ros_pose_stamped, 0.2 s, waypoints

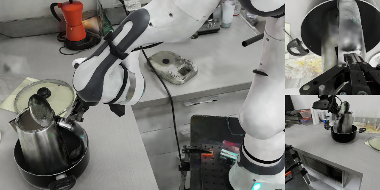R 569 -44 227, 54 8 -84, -13 99 1, 0. Camera 270 659 991, 8 -74 -67, -99 -11 0
pose: {position: {x: 0.5689, y: -0.0437, z: 0.2267}, orientation: {x: -0.063, y: 0.957, z: 0.023, w: 0.283}}
gripper: {position: 0.0000}

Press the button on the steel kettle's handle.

pose: {position: {x: 0.5703, y: -0.0427, z: 0.2235}, orientation: {x: -0.070, y: 0.956, z: 0.024, w: 0.284}}
gripper: {position: 0.0002}
